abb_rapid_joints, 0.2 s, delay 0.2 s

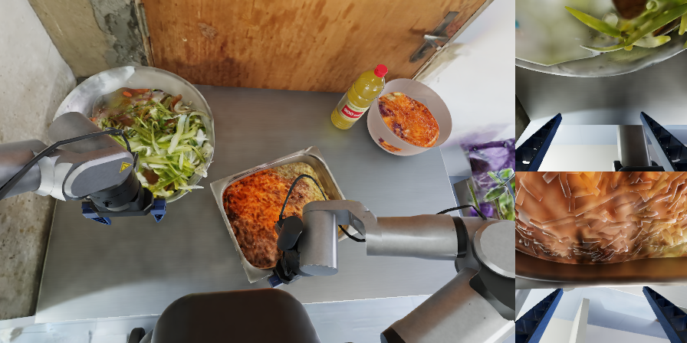R joints -104 -82 107 -141 -95 69 -33, 173 -228 91, -19 -7 -98, 36 -93 0, 101. L joints 46 161 49 -107 -43 -58 -134, 312 161 151, -16 -1 -99, 3 -100 1, 101. Camera 151 -2 886, 35 -17 -92, -6 -99 16
T_ROB_R: MoveAbsJ [-103.5,-81.7,106.7,-141.3,-94.9,68.7,-33.3], vmax, fine, tool0;
T_ROB_R: g_MoveTo 101.0;
T_ROB_L: MoveAbsJ [46.2,161.4,49.3,-106.5,-42.8,-58.0,-134.0], vmax, fine, tool0;
T_ROB_L: g_MoveTo 101.0;

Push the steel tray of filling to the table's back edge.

T_ROB_R: MoveAbsJ [-96.8,-78.8,98.9,-136.2,-95.3,71.2,-31.8], vmax, fine, tool0;
T_ROB_R: g_MoveTo 100.6;
